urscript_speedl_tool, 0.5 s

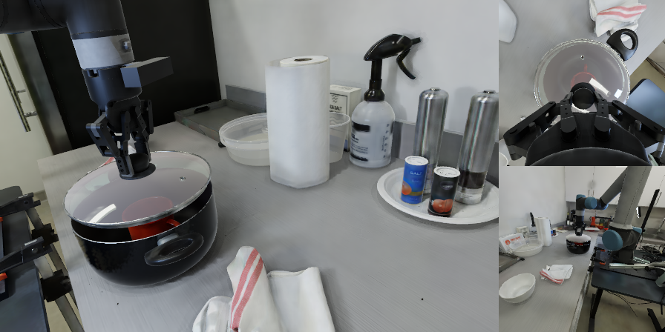R -214 205 490, -1 100 0, -27 0 -96, 42. Camera 387, -4 43 90, 100 10 0

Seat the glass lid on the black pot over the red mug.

speedl(in_tool([-0.001, 0.003, 0.036, -0.01, 0.02, 0.00]), a=5)
rq_move(249)
